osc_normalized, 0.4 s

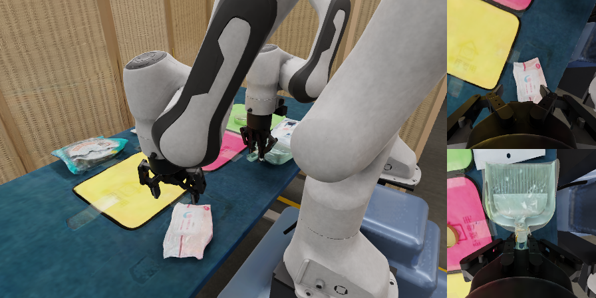R 294 8 51, 0 0 -100, -99 14 0, 23. L 315 348 96, 6 -15 -99, -92 -39 0, 85. Camera -68 691 520, 51 -70 -50, -81 -59 0

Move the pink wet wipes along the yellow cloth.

[-0.008, 0.014, -0.055, 0.000, 0.000, 0.000, 1.00, -0.012, 0.078, -0.014, -0.005, -0.003, 0.086, -1.00]
